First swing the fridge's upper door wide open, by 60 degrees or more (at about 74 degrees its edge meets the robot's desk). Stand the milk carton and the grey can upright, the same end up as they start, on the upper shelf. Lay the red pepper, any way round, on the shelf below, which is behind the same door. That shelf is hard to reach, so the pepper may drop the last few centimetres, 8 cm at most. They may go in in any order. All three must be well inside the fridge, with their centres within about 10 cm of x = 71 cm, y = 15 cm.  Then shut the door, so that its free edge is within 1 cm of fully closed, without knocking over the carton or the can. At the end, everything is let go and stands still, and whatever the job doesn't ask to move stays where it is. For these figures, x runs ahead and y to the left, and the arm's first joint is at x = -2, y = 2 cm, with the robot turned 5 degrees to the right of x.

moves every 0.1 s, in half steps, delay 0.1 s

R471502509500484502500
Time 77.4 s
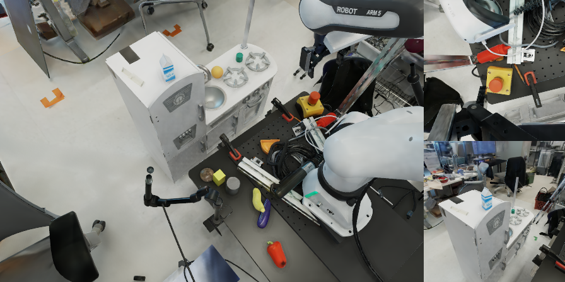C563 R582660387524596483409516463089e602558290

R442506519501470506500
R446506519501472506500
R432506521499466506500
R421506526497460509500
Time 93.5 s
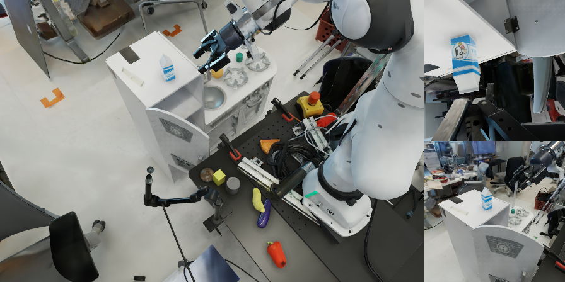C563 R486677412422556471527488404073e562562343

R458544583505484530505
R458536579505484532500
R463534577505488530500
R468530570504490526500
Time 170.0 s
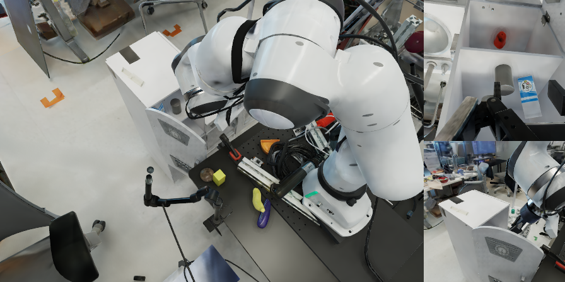C563 R484721395463590525439497421058e534576326

R508418476485498496500e591432522
R508440485487500496500
R506460485489502494500
R504470485491504491500
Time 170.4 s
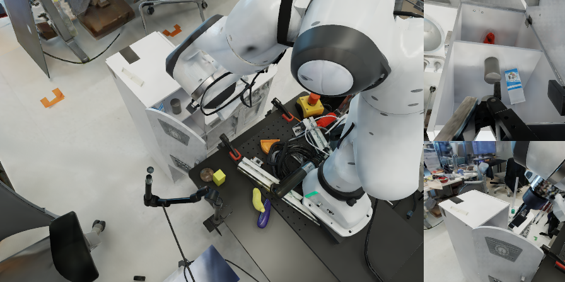C563 R483709393463591518442493419058e546566329

R500470488491504491495
R495468493490504489495
R485458494488502490494
R477448495486500488500
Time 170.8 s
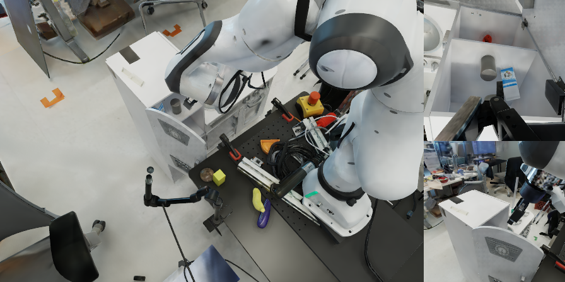C563 R481704394467593515444493417053e552563329

R466428487481498483500
R455412483480496477500
R466410449484498472500
R478416423489502471500
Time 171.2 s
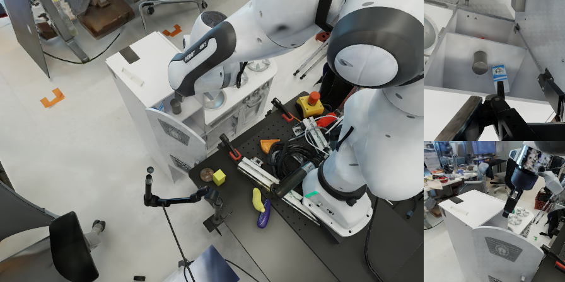C563 R474692392475597506449492414051e558559327

R505446404494506475500
R526470397497508480500
R543488400498510484500
R542498429498510488500
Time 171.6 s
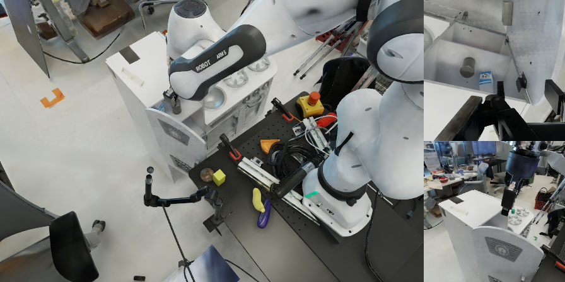C563 R473684378485599505450497413051e568556326

R545496428496510488500
R545490426496510486500
R547488414496508485500
R536488430496508488500
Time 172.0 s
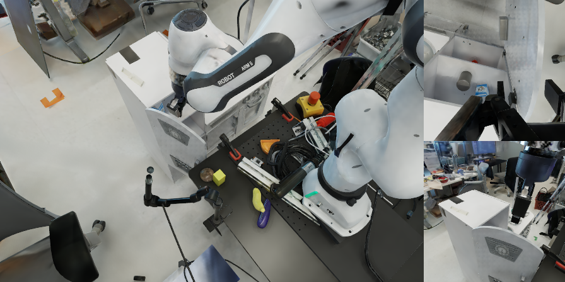C563 R478683368490599504450499414051e575554328

R530522445496508490500
R526554461498508490500
R524574472500510490500
R513582482501510494500
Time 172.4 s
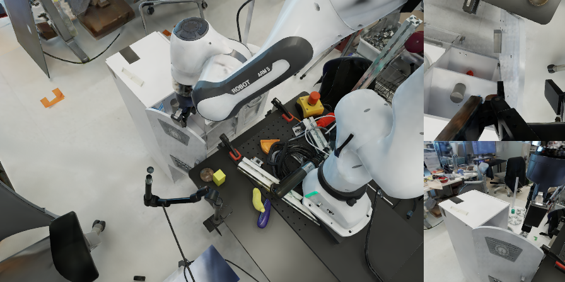C563 R482686361493600502450498413051e578554328

R503580491503510495500
R498572500503508495500
R497562505503508495500
R495546507503506495500
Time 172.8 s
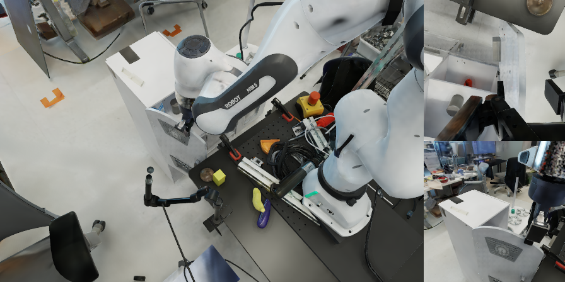C563 R483695359494600501449498414051e571555326

R495538507504506497500
R493534507504506497500
R493532505504506497500
R493532507504506497500
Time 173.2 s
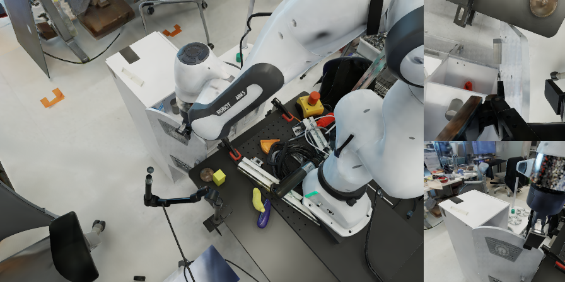C563 R483699359494600501449498414051e567556324

R493532507504506497500
R493532509504506497500
R494526511504508497500
R494520511504508499500
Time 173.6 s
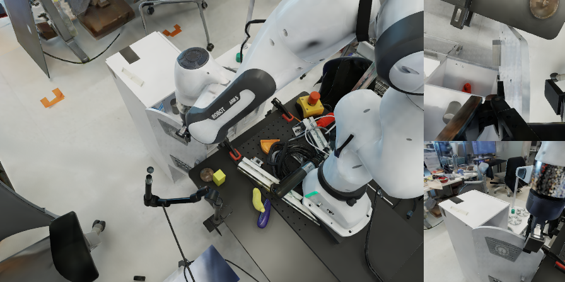C563 R483702358494600501449498414051e564557322

R494514513504508499500
R494510511504506499500
R496510511504506497500
R496510511504506497500
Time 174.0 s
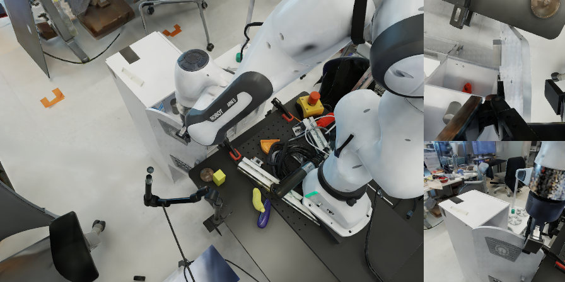C563 R483702358494600502449498414051e563557322

R496510511504506497500
R495508509502506500500
R495504505
hold
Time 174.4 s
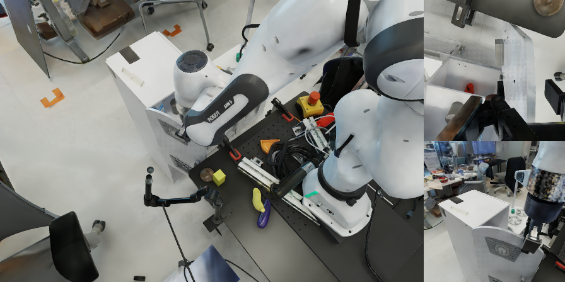C563 R483703360495600503447500415051e561558321

hold
R499498496
R501498496
R501498496
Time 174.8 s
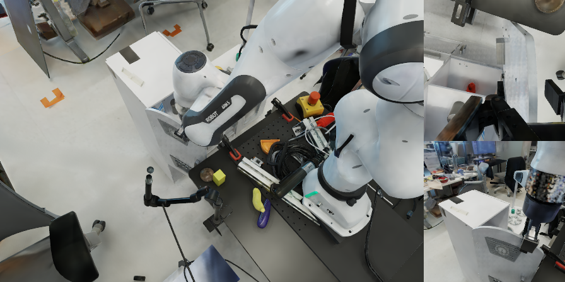C563 R482704360495600503447500415051e560558321

R501498496
hold
hold
hold
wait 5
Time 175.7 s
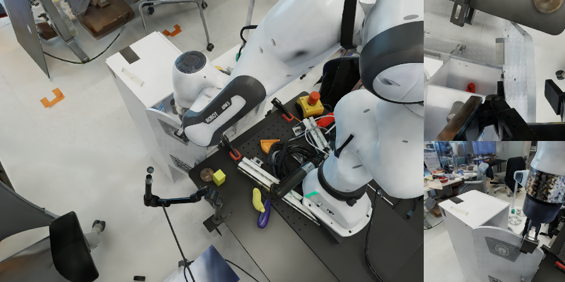C563 R482703360495600503447500415051e560558321

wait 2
R504500497500500500460
R504500499500500500460
R502500500500500500460
R500500500500500500460
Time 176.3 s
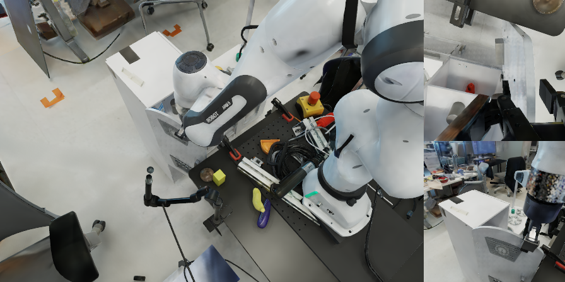C563 R483703359495600503447500416031e561558321

R500500500500500500469
R500500502500500500479
R500500502500500500487
R500500502500500500490
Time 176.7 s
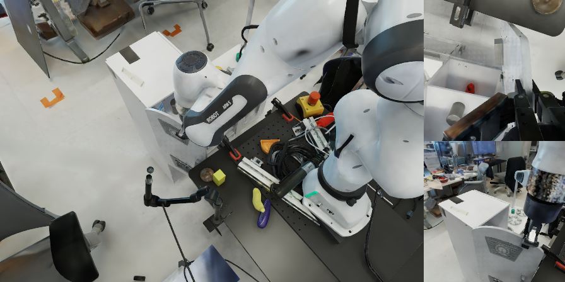C563 R483703359495600503447499415010e561558321

R500500502500500500490
R500500502500500500490
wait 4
R511500521500488500490
R520500539500474500490
R532500562500460500490
R536500573500452500490
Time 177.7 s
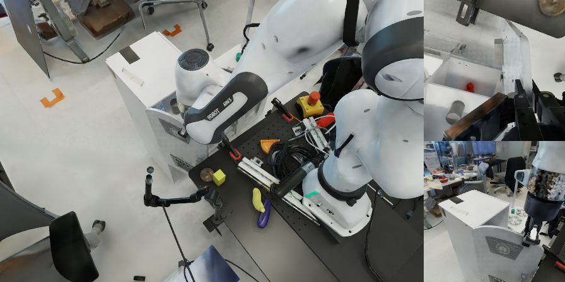C563 R485703363495600502454500411010e561558322

R531500580500450500490
R527500583500450500490
R521500584500450500490
R515500583500448498490
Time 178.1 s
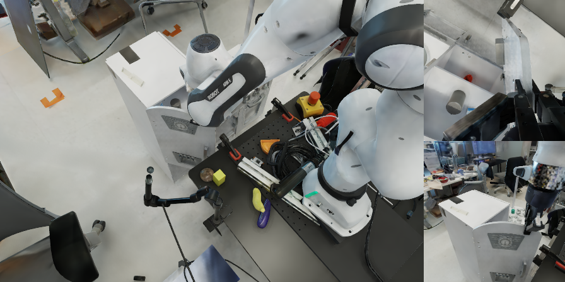C563 R490703375493600502478500402010e561558325

R509500584498448498490
R505500584497448496490
R499500585497446496490
R493500586497446496490
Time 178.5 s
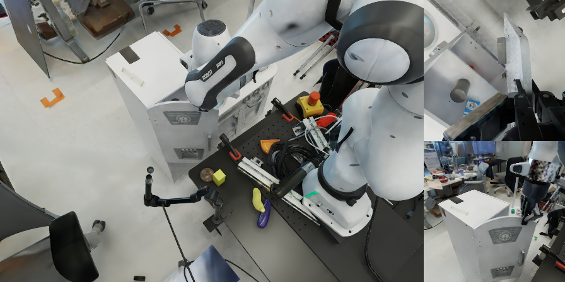C563 R492703388493600502503502400010e558560328

R487500587495444497490
R482500590495444497490
R475500589495444497490
R469500590495444497490
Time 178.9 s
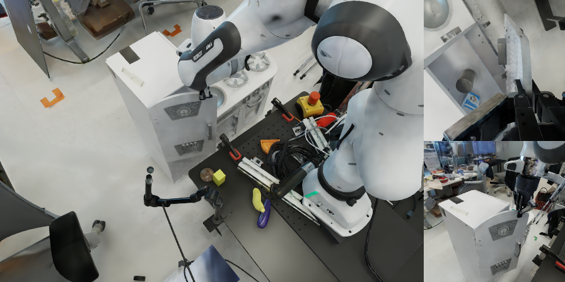C563 R490703400493600500528502404010e553563333

R465500584495446497490e462536553
R461500577495450497490e466536552
R465500562497460496490
R468500552497466496490
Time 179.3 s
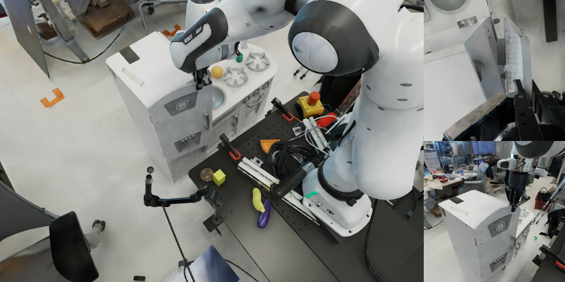C563 R486703410494600498550501413010e548567338

R470500543499470496490
R472500539499474496490
R475500534499478496490
R480500525499482496490
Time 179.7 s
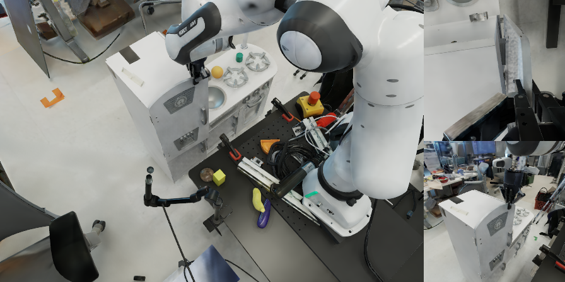C563 R484704415494600497559501419010e546569341

R481500523499484496490
R481500523499484496490
R479500523499484496490
R480500525499482496490
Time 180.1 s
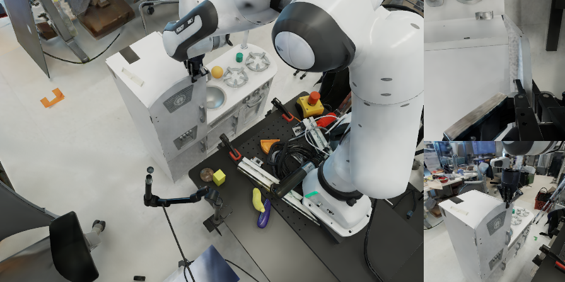C563 R482704417494600497563501423010e545570342

R481500521499486496490
R484500517499488496490
R488500512497492496490
R490500512499492496490
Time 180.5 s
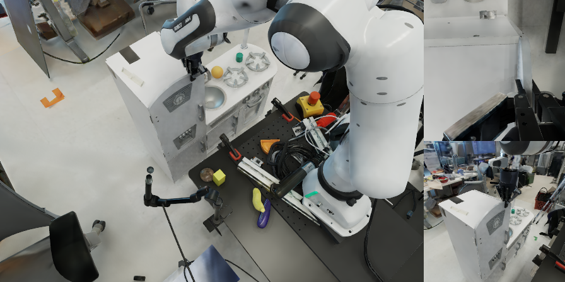C563 R481704418494600496566501425010e544571343

R490500512499492496490
R490500512500494498490
R490500512
R488500512
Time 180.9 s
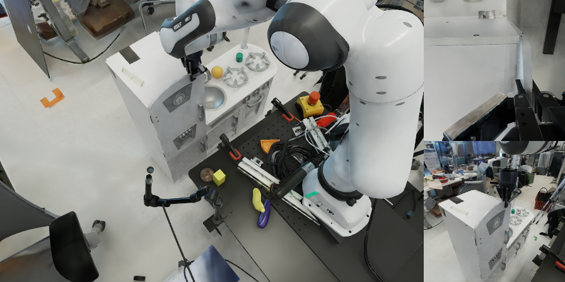C563 R481704418496600495567499426010e544572344

R488500512
R488500512
R488500512
R488500512
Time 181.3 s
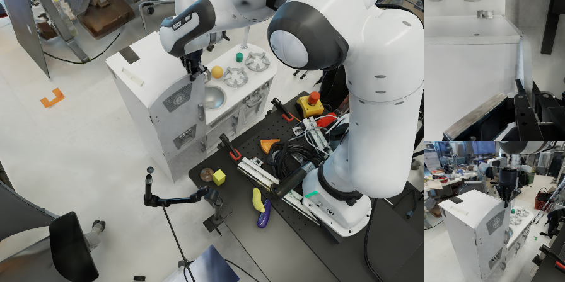C563 R481704418496600494568498426010e544572344

R488500512504498501530
R488500512504498501530
R488500512504498501529
R495506505502500500520
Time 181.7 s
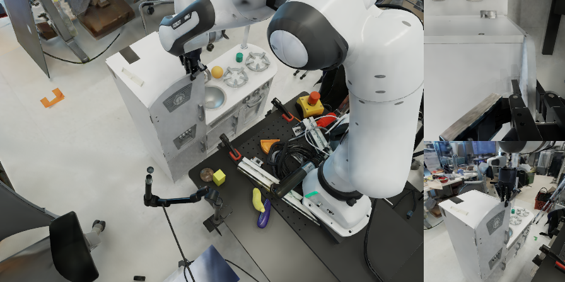C563 R480702420495600496568500427028e544572344

R500512498500502498512
R505516493
R507514491
R505510491
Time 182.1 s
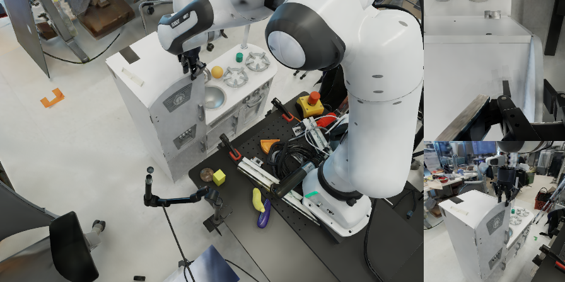C563 R480703421496600496569500427040e543573345

R501502494
R499498496
R499496496
R499496496
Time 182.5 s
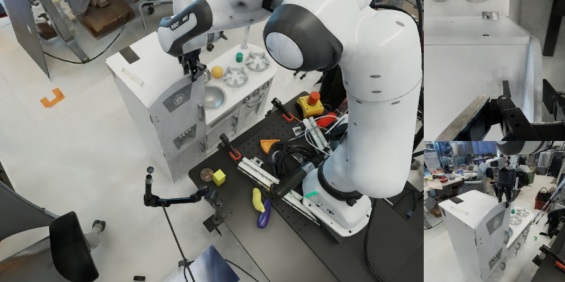C563 R480704420497600495568499427040e543573345

R499496496
R503478493
R505460491
R512432486
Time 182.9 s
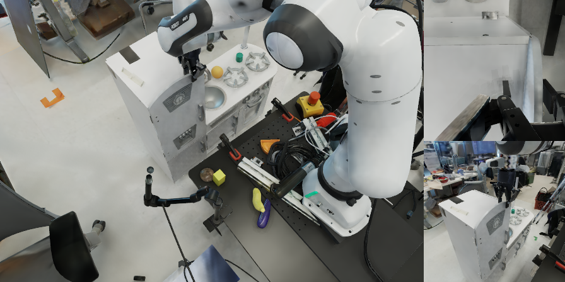C563 R479703420496600496568500426040e544572344

R523410478
R541390463
R557378451
R575380438
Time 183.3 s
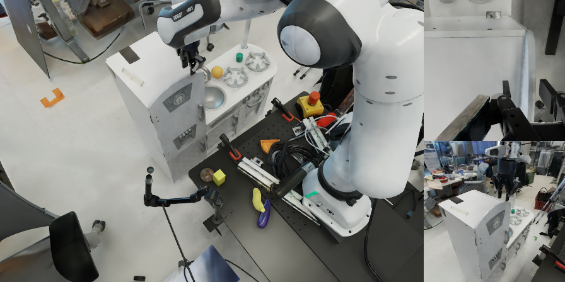C563 R480690420496600498568501426040e551567341

R586386426
R573422436
R553456449
R535484464
